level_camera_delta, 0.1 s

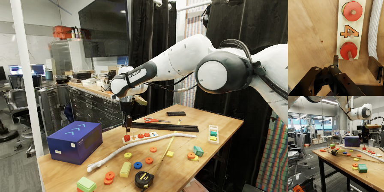R -108 384 746, -3 100 1, 31 2 -95, 51. Camera 470, -1 25 97, 100 3 0

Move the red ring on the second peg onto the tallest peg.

R541490511499500497499
